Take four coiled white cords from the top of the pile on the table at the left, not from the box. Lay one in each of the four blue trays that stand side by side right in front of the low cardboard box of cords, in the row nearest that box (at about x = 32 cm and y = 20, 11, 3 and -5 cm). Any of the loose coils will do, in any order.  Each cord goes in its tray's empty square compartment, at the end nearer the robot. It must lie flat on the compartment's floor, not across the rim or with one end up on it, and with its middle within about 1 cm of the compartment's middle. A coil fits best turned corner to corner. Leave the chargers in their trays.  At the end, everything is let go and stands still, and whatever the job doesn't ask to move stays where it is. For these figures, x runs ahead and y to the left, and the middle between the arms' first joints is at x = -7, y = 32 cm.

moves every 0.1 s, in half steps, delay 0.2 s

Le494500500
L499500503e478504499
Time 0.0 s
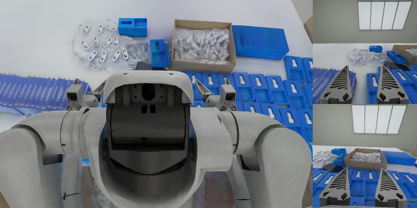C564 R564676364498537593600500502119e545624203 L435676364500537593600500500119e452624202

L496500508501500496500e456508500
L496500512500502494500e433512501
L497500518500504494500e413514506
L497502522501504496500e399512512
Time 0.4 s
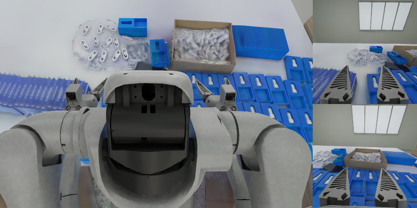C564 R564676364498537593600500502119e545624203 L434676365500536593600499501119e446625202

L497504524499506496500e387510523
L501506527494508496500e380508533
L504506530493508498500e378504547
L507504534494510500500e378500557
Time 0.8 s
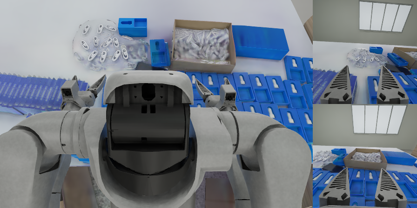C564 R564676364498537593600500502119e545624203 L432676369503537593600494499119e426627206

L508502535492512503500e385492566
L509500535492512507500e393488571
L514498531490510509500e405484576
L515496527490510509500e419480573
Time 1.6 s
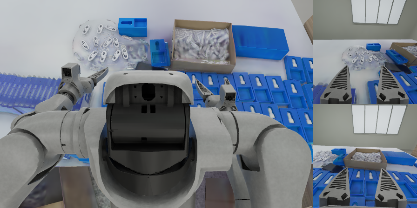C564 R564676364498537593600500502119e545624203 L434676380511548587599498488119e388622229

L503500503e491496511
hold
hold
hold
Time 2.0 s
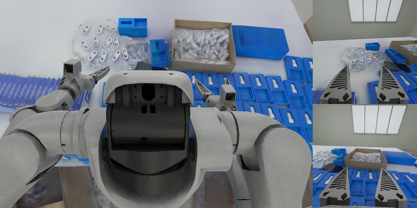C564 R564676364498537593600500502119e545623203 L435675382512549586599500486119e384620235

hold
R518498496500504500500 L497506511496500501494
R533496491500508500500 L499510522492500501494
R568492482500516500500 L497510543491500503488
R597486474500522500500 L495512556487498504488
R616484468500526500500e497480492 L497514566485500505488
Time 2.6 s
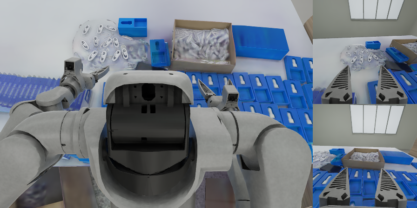C564 R568675363502538593600500498119e544623203 L435678384512553584599499487110e382622241

R623484465500528500500e512484492 L495508573487500504488
R623486465500528500500 L494508576487500504488
R623486465500528500500 L491508575485500507488
R625488465500530500500e520506498 L488502573487498506488e484436617
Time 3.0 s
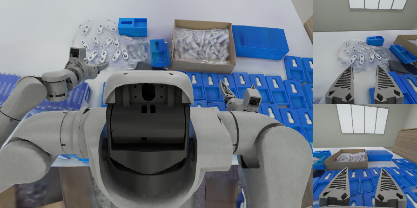C564 R592672357519537591598500480119e543620202 L435684395511564576599498488088e376622264

R623486465501530502500e540508495 L484494573491496505488
R620488467498526501500 L484492566495498504488
R622490466498526501500 L485488564497498503488
R613490471500526500500 L494496559494498502488e513522565
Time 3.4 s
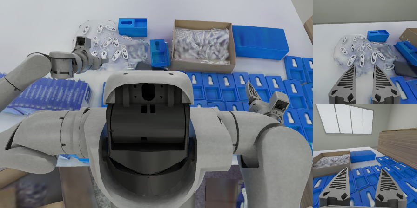C564 R618669349537537585591500460119e546622202 L435690405508574567599500488067e373613286

R607490473500524500500e550522505 L494498563492498503488e518540568
R576492481501518502500e552504498 L504500551496498499490
R549494490500510500500 L502498539499498498500
R524498496 L502504518
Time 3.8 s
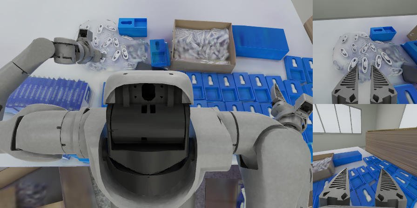C564 R641667343552538577583500444119e552628204 L433693414506579561599501489047e375615298

R508500499 L501500508
hold
hold
hold
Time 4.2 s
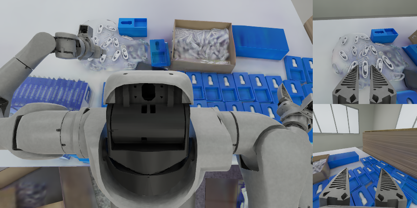C564 R645666342554538575581500441119e556628204 L433693418506579561600500490044e376617302

hold
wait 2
L502510506
L501518510
L503520509
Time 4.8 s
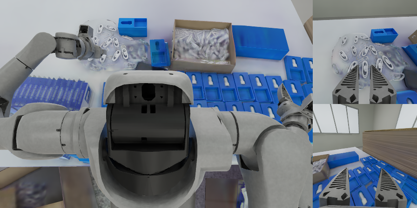C564 R645666342554538575581500441119e556628204 L433694418506579561599500490044e377618302

L503520508
L501520504
L501518502e499494503
L500516500e499492503
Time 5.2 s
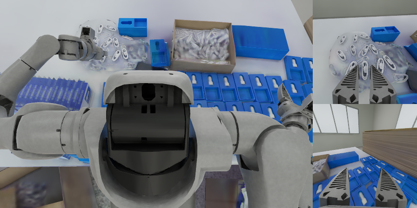C564 R645666342554538575581500441119e556628204 L433698419506579561599500490044e377620303

L494504506
L496502506
L499504503
L499502503500500500494
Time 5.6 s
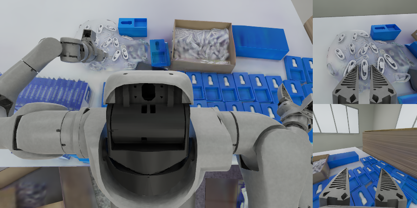C564 R645666342554538575581500441119e556628204 L434701419506579561599500489044e377619303

L499500503500500500494
L499498503502500499488
L500500500500500500488
L500500500500500500488
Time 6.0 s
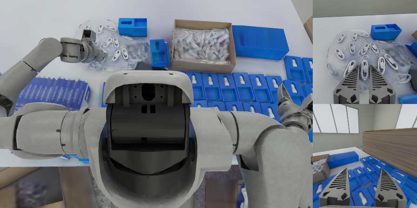C564 R645666342554538575581500441119e556628204 L433701420506579561599500489035e378619303

L500498500500500500488
L499500498500500500494
L501502497500500500494
L502484499500500500494
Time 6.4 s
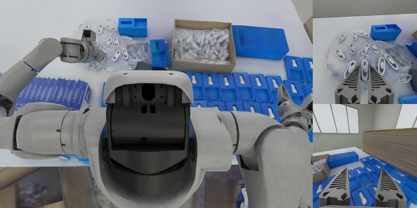C564 R645666342554538575581500441119e556628204 L433701420506579561599501489026e377619303

L500464500500500500504
L515442493500502500500
L532432481501506502500
L568446463503514501500
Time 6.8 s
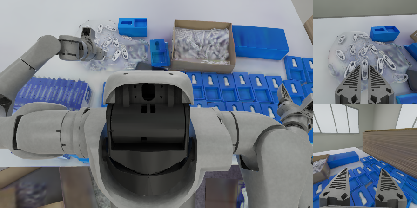C564 R645666342554538575581500441119e556628204 L434697419507579561599500489026e377618304

L596466445503520501500
L609484434500522500500e503492516
L615488434500520500500e501468529
L594480452503516501500
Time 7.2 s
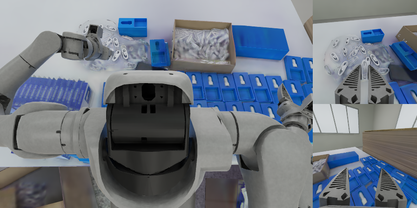C564 R645666342554538575581500441119e556628204 L449689410512579560598500479026e377615305

L572466474506512500500
L556468484508510499500
L549470488506508500500
L544478487504508501500
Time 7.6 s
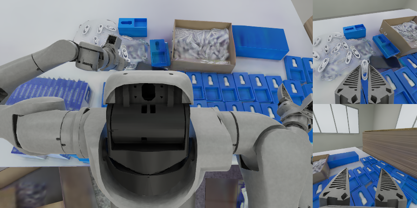C564 R645666342554538575581500441119e556628204 L468689397520580556594500467026e378608312

L540462506510506499500
L540470499508506499500
L543480490504508501500
L550470498508508499500
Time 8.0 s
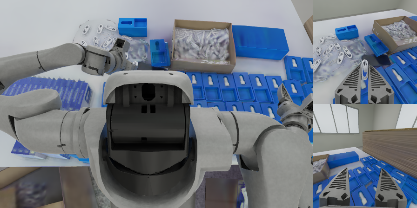C564 R645666342554538575581500441119e556628204 L477689391523580555592499462026e380600319

L554468497508508499500
L566468489508510499500
L577464489510514499500
L598468478510518499500
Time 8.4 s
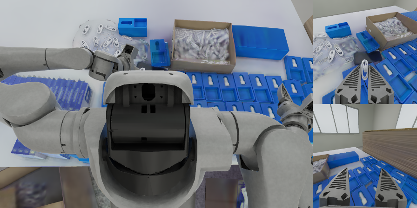C564 R645666342554538575581500441119e556628204 L487691384526582552590499456026e386592329

L611488455506520500500e628416594
L623494451508524499500
L623506445506524498500
L609524441502522499500
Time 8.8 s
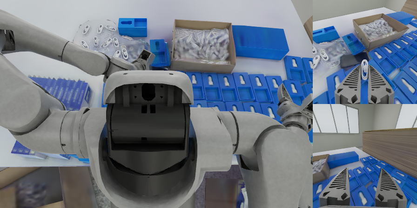C564 R645666342554538575581500441119e556628204 L506689376532580551584500446026e405578346

L596534441501518502500e644490534
L564538458501512502500e612496520
L542532474500508500500
L520516489
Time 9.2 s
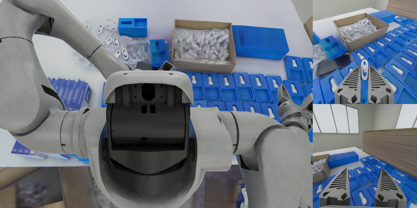C564 R645666342554538575581500441119e556628204 L526693365539579547577501436026e431574356

L511504494e517496501
L506498500e510492499
hold
hold
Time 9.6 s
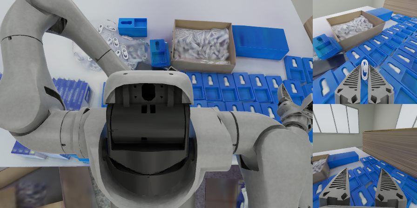C564 R645666342554538575581500441119e556628204 L529696363540579546575500434026e439574357

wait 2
L508506510
L516512518
L521518518e541488497
L519524513e551484496
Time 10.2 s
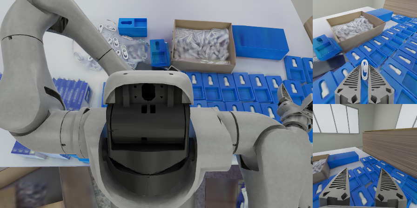C564 R645666342554538575581500441119e556628204 L530697365540579547575500434026e441574357

L512520511
L506524504
L504526499e535502497
L505524496e540498495
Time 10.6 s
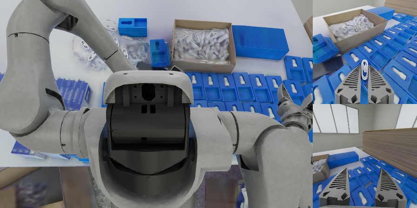C564 R645666342554538575581500441119e556628204 L533702367540579547576501434026e448573356

L504514499
L502508499
L502504499500502500514e529486492
L501504497500502500509e534480489
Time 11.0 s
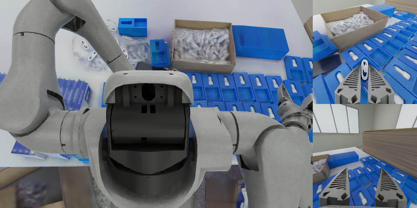C564 R645666342554538575581500441119e556628204 L533706367540579547575500434026e453574356

L503496503502502499505
hold
hold
hold
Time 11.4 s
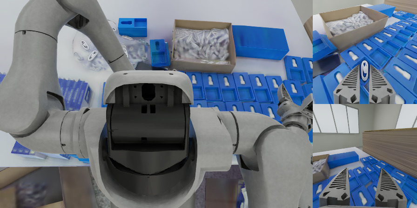C564 R645666342554538575581500441119e556628204 L533706367541579546575500434036e457571355

hold
L500484500
L500466500
L489440504500498500500
L476424510e474414473
L440430528503492501509e452414470
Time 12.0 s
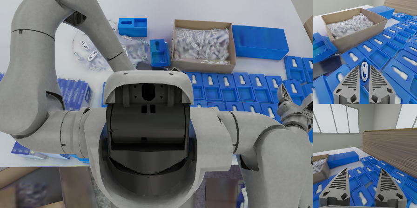C564 R645666342554538575581500441119e556628204 L533702367541579546575500434035e455567353

L409438545504488501509
L387456554502484499505
L387464560501486497500
L385476567501486497500
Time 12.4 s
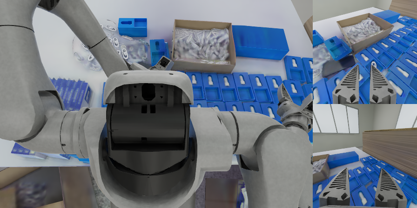C564 R645666342554538575581500441119e556628204 L518691373536579549579501439043e444553349

L391480572501486497500
L392486576502486499500e396492461
L393488584504486499500e394504459
L393498584502486499500
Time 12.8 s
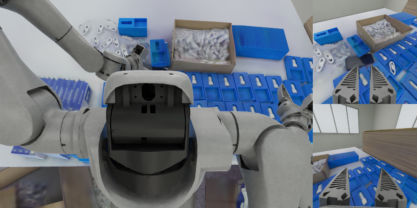C564 R645666342554538575581500441119e556628204 L494688385531580552585500448043e426547342

L394502588502486499500
L397504589502486499500e422528467
L397506589502488499500e415540467
L401516577500486500500
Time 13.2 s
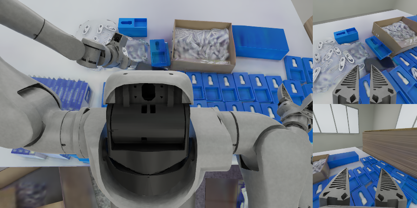C564 R645666342554538575581500441119e556628204 L472688402526579555590500457043e410548336

L407522569500488500500
L437526546500492500500e456546489
L458526526e452552489
L476524504
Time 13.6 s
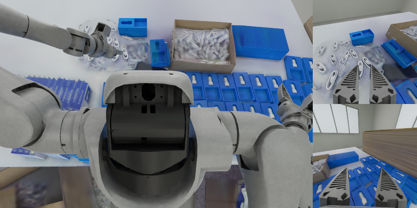C564 R645666342554538575581500441119e556628204 L454690418522578558593500464043e400554332

L489514497
hold
hold
hold
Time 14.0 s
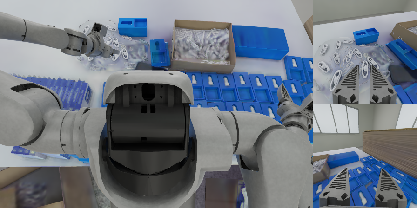C564 R645666342554538575581500441119e556628204 L450693420521579558594500466043e395559331

L501510504
L501518510
L501524510
L503524509500502500500e484538503
L504522505e476540497
L489532491
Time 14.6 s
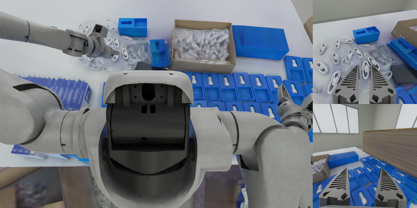C564 R645666342554538575581500441119e556628204 L451696422521578558594500465043e395562333

L491524492
L496514501
L499506504
L499504504e487516494
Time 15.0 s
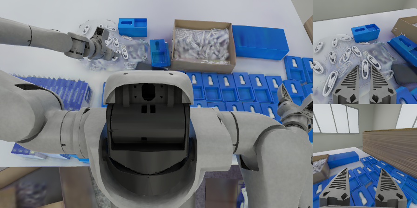C564 R645666342554538575581500441119e556628204 L451701421522579557594500465043e393567333

L499500504501500502494e487516492
L492510494498500501494
L494506496500500500488
L497502499500500500488
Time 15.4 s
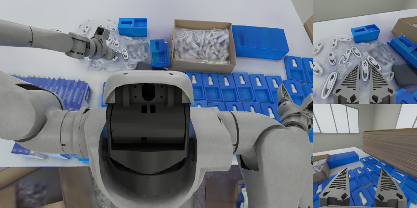C564 R645666342554538575581500441119e556628204 L451701422522579558594500465038e392569332

L499502498501500502488
L499502498501500502488
L499502498500500500494
L500502500500500500494
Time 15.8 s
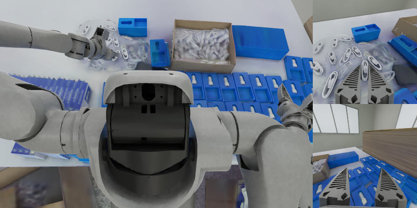C564 R645666342554538575581500441119e556628204 L450701422521579558594500465026e391570332

L500500500500500500494
L500482500500500500504
L500464500
L517442488
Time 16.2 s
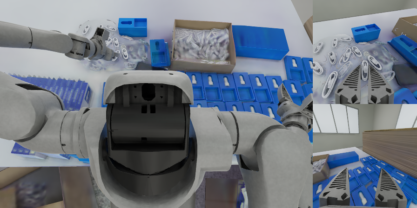C564 R645666342554538575581500441119e556628204 L450701422521579558594501465026e391569332

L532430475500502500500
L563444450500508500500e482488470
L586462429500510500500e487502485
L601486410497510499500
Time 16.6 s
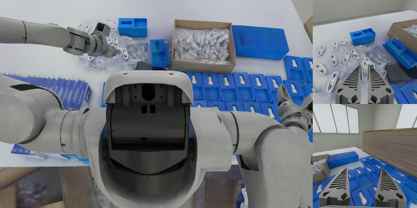C564 R645666342554538575581500441119e556628204 L456691418522579558593501463026e390565328

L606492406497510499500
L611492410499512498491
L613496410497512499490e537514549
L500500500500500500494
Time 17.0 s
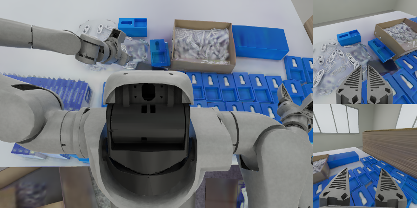C564 R645666342554538575581500441119e556628204 L475686401526578556590501456015e390565329

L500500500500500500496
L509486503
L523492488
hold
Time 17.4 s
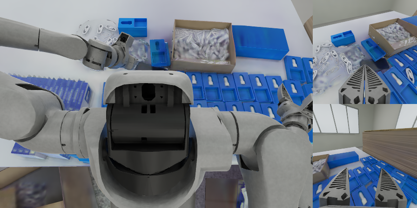C564 R645666342554538575581500441119e556628204 L483685397528578556589502454000e392566332

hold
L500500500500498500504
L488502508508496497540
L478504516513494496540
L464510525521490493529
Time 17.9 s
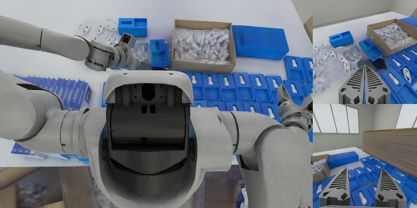C564 R645666342554538575581500441119e556628204 L484685396528577557588502453007e392567332

L456512533527488491508
L451524531527486491500
L449528532527486491500
L447538530527486491500
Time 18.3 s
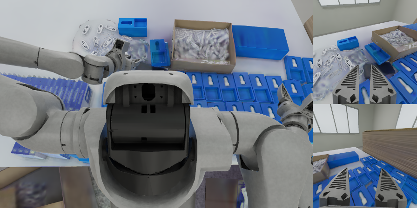C564 R645666342554538575581500441119e556628204 L477686402528565571591505459043e387577330

L443546532527486493500
L454548520520490496500
L471542508512494498500e502564499
L487520504508496499500e499540496
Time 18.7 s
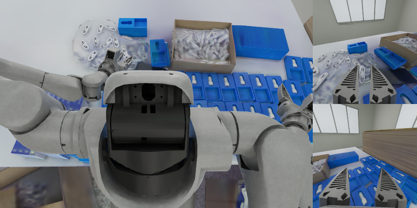C564 R645666342554538575581500441119e556628204 L467692409524548584595508469043e385592330

L489518493
L497504499
L499496504
L499496504
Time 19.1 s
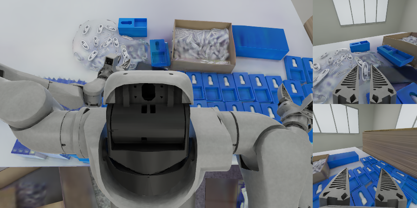C564 R645666342554538575581500441119e556628204 L464696410522544587595509471043e386600330

L501496502
hold
hold
hold
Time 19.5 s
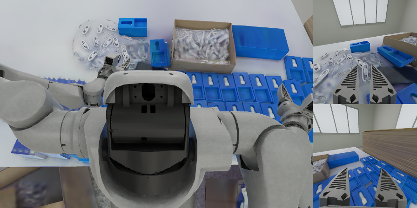C564 R645666342554538575581500441119e556628204 L464696410522544587595509471043e386600330

L501508502
L501518504501498502500
L501524502
L503526497e503532497
L501522497e496532489
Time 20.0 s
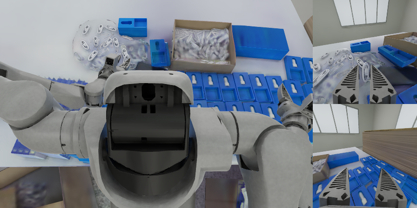C564 R645666342554538575581500441119e556628204 L464697411521543588596509472043e387601331

L494532489
L497528491
L501518496
L504508499e496518489
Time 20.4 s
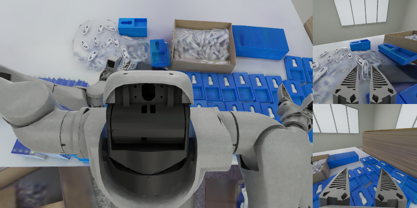C564 R645666342554538575581500441119e556628204 L464701411521543588596510473043e387605330

L502506499e492518484
L496516489499500503494
L499512490499500503494
L499506496498500501488
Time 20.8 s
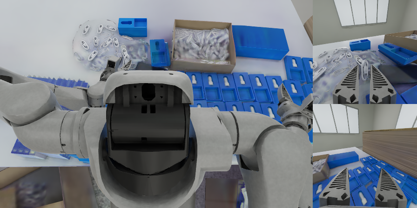C564 R645666342554538575581500441119e556628204 L464702412521543588596509473042e387607329

L499504498500500500488
L499504498500500500488
L497502499500500500488
L498502501500500500494
